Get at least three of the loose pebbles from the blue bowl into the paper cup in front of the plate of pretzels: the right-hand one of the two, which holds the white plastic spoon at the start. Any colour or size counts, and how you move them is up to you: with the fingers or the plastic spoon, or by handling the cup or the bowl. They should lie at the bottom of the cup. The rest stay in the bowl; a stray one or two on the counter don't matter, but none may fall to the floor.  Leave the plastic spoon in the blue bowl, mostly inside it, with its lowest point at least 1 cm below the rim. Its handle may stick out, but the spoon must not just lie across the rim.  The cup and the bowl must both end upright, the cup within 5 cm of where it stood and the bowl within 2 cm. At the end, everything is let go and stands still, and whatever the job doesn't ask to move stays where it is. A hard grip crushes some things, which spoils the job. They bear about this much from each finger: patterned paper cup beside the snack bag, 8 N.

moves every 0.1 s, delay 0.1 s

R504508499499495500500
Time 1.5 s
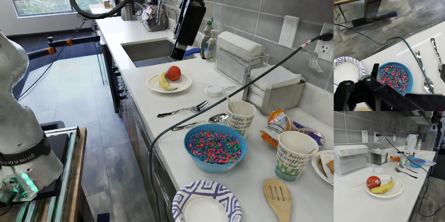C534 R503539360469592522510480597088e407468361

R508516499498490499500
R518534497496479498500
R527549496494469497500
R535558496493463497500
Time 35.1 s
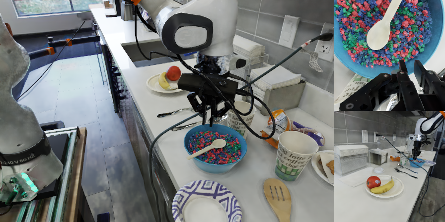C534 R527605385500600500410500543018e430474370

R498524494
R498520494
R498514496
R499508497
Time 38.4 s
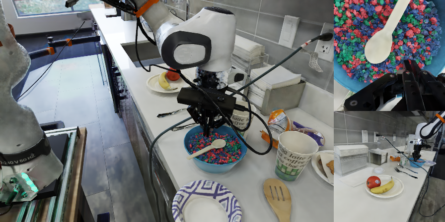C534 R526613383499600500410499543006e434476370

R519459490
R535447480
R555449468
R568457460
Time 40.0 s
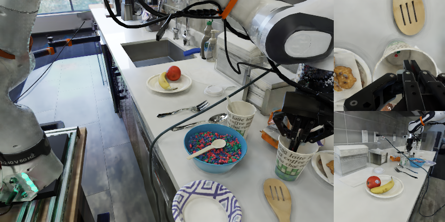C534 R574603353499600499411499545006e461498361

R509503504
R508501504
R506502503
R504504502
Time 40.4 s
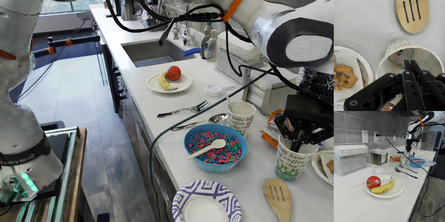C534 R576604354500600500411500545006e462500361

R502504501
R500503500
hold
R499499499
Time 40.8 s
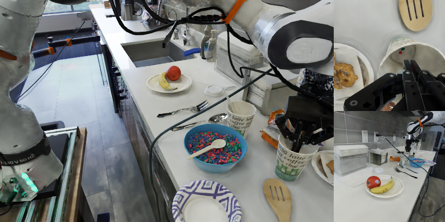C534 R577605354500600500410500544006e463501362

R499498499
R499498499
R498499500
R498499500
R498499500
R498499500
R498499500
R498499500500500501524
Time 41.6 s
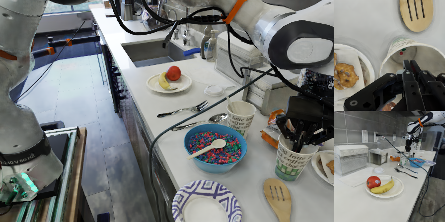C534 R577605354500600500410500544006e463501362

R498499500500500501524
R498485500500500501523
R498471500500500501513
R497446506
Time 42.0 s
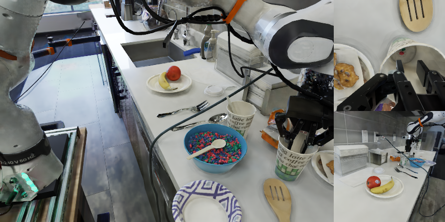C534 R577604354500600500410500544028e463501362

R495426511
R494431515
R493444518
R494469514
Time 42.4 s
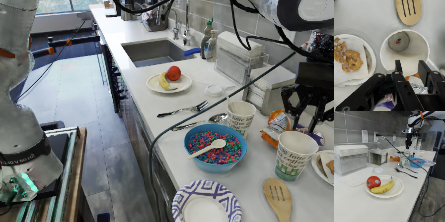C534 R577585356500600500409500543030e460497363

R495489508
R497501503
R497504501
R498503501
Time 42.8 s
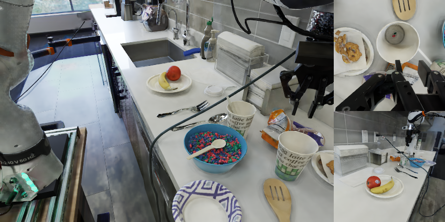C534 R576579359500600500409500542030e458494364

R498503501
R499503500
R499503500
hold
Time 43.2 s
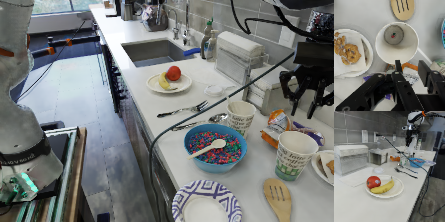C534 R576580359499600500410499543030e458494364

hold
hold
hold
hold
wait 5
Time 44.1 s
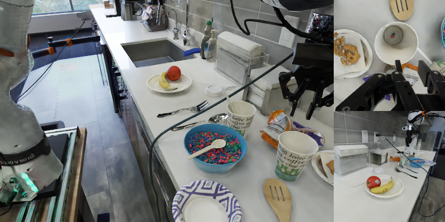C534 R576580359499600500410499544030e458494364

hold
hold
hold
hold
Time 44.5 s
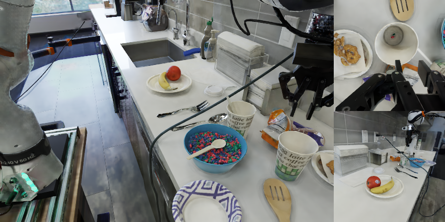C534 R576580359499600499410499544030e458494364

hold
hold
hold
hold
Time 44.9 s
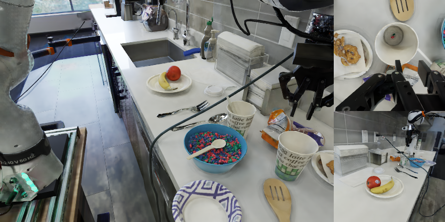C534 R576580359499600499410499544030e458494364

done
